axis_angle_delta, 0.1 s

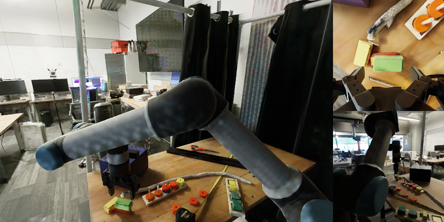R 559 188 86, 0 0 -100, -86 -51 -1, 82. Camera 54 429 552, 70 -67 -25, -70 -71 -2

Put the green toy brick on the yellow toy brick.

position: 0.1 -0.1 -2.7; rotation: -0.45 0.84 0.29 0.1; gripper: 8.2
